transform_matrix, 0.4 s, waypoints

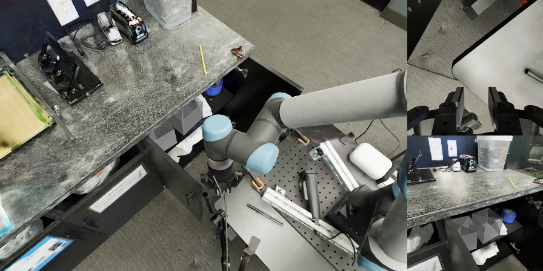R 355 296 380, -31 12 -94, -59 -80 10, 25. Camera 225 490 1231, 34 -29 -89, -64 -77 0
matrix: 0.743 -0.592 -0.311 0.355 -0.589 -0.800 0.116 0.296 -0.318 0.098 -0.943 0.380; gripper: 0.025

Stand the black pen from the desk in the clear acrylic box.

matrix: 0.861 -0.439 -0.256 0.319 -0.414 -0.898 0.148 0.264 -0.295 -0.022 -0.955 0.373
